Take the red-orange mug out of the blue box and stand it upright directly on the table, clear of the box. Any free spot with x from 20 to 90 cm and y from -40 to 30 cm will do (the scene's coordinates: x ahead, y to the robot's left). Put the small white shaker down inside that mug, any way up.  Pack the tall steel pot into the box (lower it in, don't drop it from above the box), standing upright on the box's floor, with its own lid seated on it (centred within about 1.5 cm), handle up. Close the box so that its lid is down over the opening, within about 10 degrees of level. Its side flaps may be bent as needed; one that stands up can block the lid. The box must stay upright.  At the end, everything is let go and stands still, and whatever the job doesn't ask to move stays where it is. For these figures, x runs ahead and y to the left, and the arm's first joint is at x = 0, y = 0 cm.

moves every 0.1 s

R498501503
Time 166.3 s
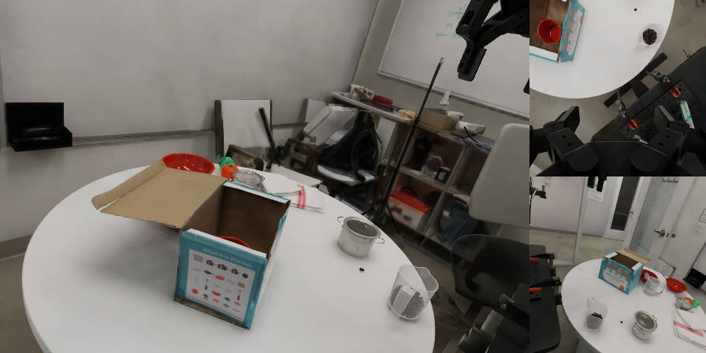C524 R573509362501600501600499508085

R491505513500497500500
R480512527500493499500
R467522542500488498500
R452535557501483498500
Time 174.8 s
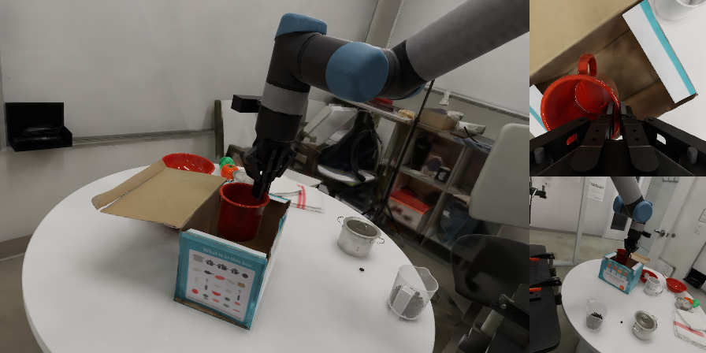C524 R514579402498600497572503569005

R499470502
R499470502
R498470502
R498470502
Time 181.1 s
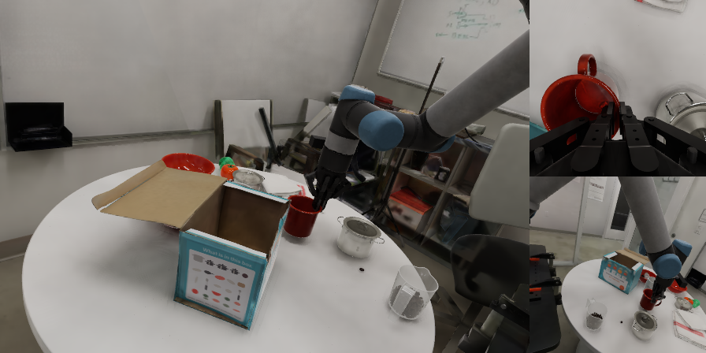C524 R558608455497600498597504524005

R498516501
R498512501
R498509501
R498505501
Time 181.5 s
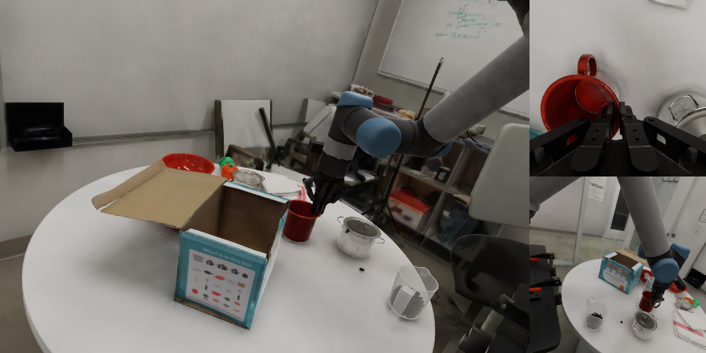C524 R558612455497600498597504524005

R498503501
R498502502
R498501502
R498501501
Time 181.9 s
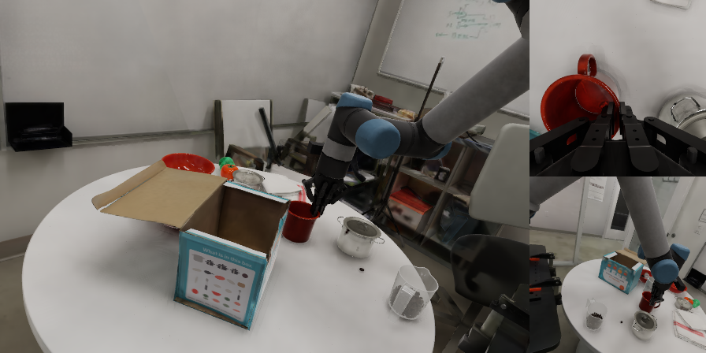C524 R558612455497600499597504524005

R499500501501500500516
R499500500501500500516
R500495500500500500516
R500490499500500500516
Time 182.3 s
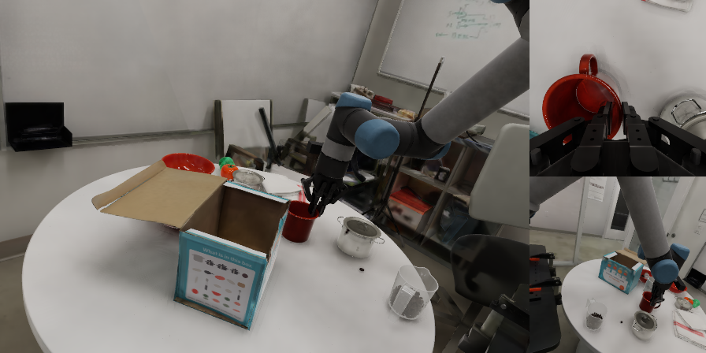C524 R557612456496600499597504524017

R501485499500500500511
R501480499
R501477499
R501476499
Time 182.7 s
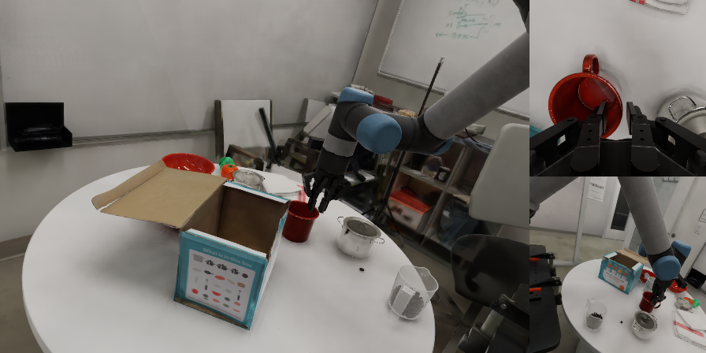C524 R557608456496600499597504524023

R501480499
R501486499
R501490499
R501494499
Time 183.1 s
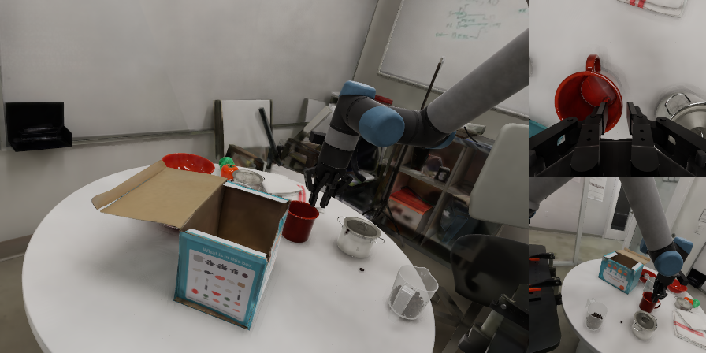C524 R557605456496600499597504524023

R501495499
R501496499
R501497499
R501498499
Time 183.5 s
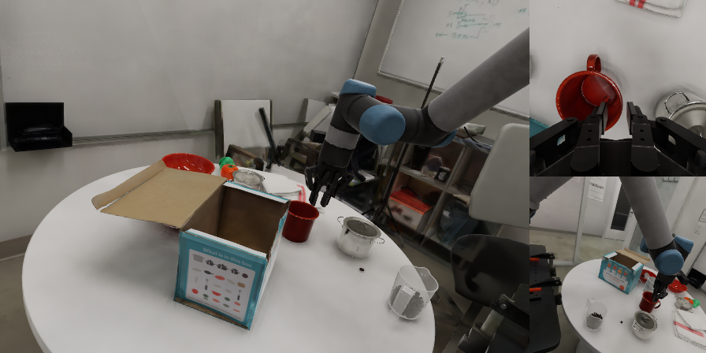C524 R557604456496600499597504524023

hold
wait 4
R508500500500498500500
R526498497500493499500
R551495493501487498500
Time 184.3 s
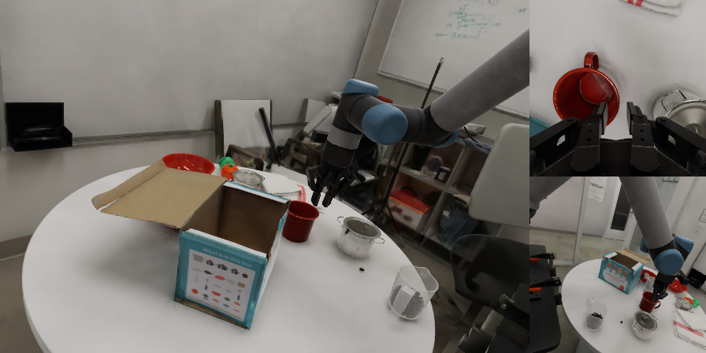C524 R559604455497600499597504526023

R574492488501482498500
R588491483501478497500
R589490480501478497500
R574492481501481497500
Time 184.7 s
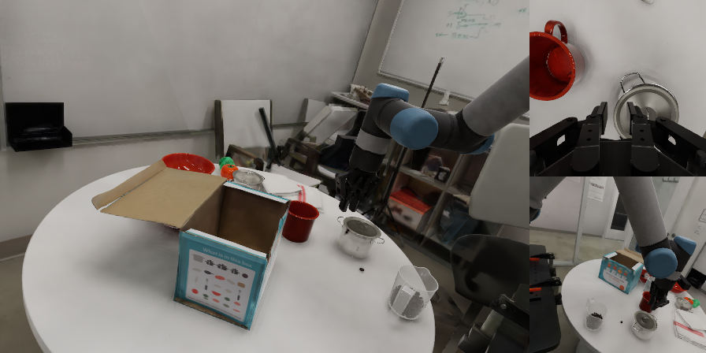C524 R578602452498600499591502541023

R551494486501487498500
R531496491501492499500
R517498495501496499500
R508499498
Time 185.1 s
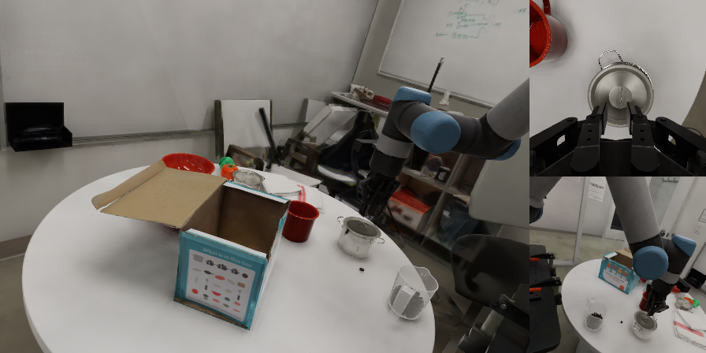C524 R588601449499600499587501549023

R504499500
R502499501
hold
hold
